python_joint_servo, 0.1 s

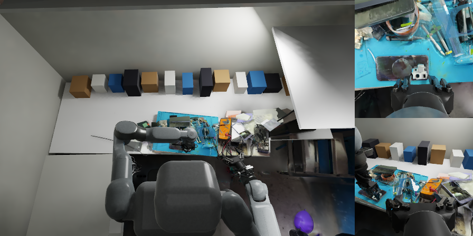R joints 42 -61 -106 139 42 -19 -18, 295 -324 206, 79 24 -57, 28 -96 -2, 89. L joints -14 -81 78 -90 -159 15 -72, 344 -79 51, 1 0 -100, -18 -98 -1, 50. Camera 26 -20 1382, 39 0 -92, -2 -100 -1
right.servo_j([0.741, -1.072, -1.849, 2.422, 0.732, -0.328, -0.310])
right.gripper.move(0.089)
left.servo_j([-0.240, -1.416, 1.366, -1.566, -2.768, 0.256, -1.255])
left.gripper.move(0.050)

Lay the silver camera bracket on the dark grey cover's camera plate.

left.servo_j([-0.212, -1.408, 1.334, -1.565, -2.747, 0.266, -1.282])
left.gripper.move(0.057)
